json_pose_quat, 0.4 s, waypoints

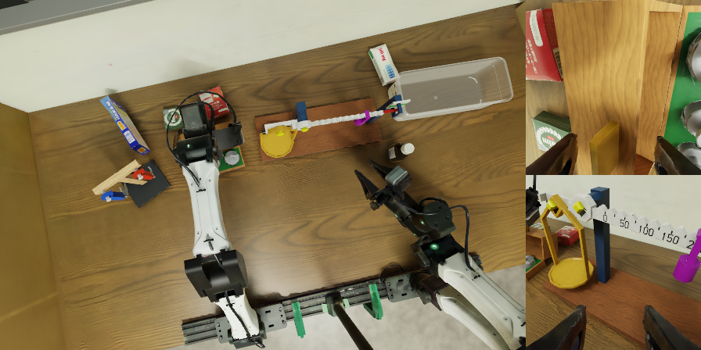R 352 -126 195, 87 44 -23, 45 -89 0, 37. L 534 252 94, 31 2 -95, -95 -6 -31, 45. Camera 330 135 935, 9 -1 -100, -22 -97 -1
{"right": {"position": [0.352, -0.126, 0.195], "rotation": [0.144, -0.762, -0.182, -0.605], "gripper": 0.037}, "left": {"position": [0.534, 0.252, 0.094], "rotation": [0.116, -0.719, 0.677, -0.107], "gripper": 0.045}}

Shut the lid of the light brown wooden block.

{"right": {"position": [0.352, -0.125, 0.195], "rotation": [0.144, -0.761, -0.181, -0.606]}, "left": {"position": [0.528, 0.251, 0.097], "rotation": [0.125, -0.717, 0.676, -0.117], "gripper": 0.038}}
